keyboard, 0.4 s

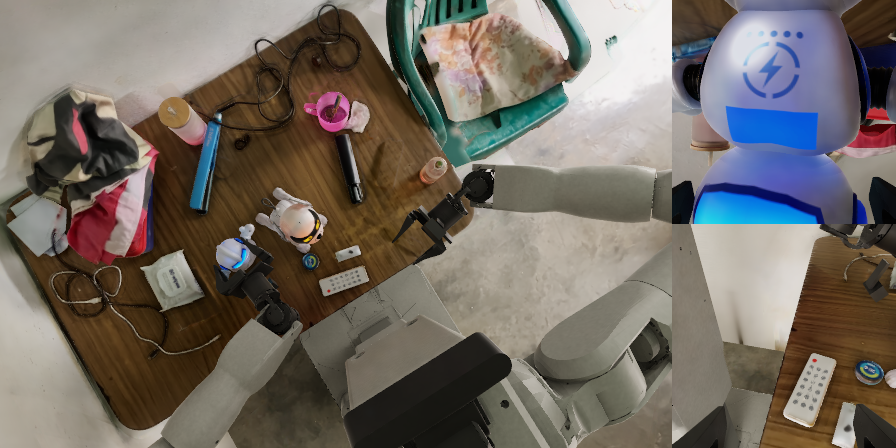R 158 1115 36, -69 31 -65, -69 0 73, 64. L -248 1173 26, -63 39 67, -71 6 -70, 90. Camera 1314, 0 100 8, 100 0 0

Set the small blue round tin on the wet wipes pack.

L> d16 r10 s15
